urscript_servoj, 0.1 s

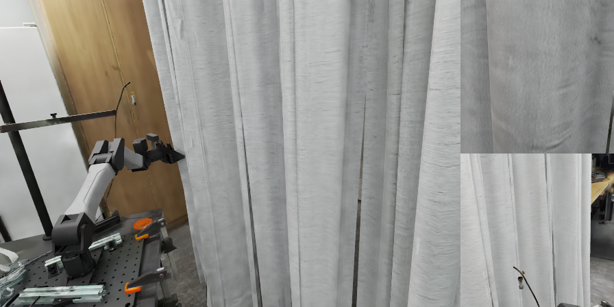R joints 76 158 121 37 51 0, 287 628 90, 90 43 0, 43 -90 0, 65. Camera 333 -625 470, 16 94 -32, 97 -21 -15
servoj([1.3342, 2.7594, 2.1183, 0.6448, 0.8871, -0.0055])
rq_move(31)

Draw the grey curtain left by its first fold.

servoj([1.2916, 2.6360, 1.8898, 0.7267, 0.8184, 0.0000])
rq_move(164)
